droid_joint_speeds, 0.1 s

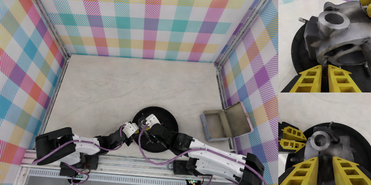R joints 64 58 36 -26 20 13, 178 -71 140, 58 42 -70, 66 -74 10, 21. L joints -66 84 15 41 -16 -8, 180 8 68, 59 -67 -46, -75 -66 0, 8. Camera -90 -10 1000, 48 1 -88, 5 -100 1

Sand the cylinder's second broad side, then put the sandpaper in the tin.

[-0.49, -0.17, -0.05, -0.03, -0.37, -0.29, 0.83, 0.00, 0.00, 0.00, 0.00, 0.00, 0.00, 0.97]
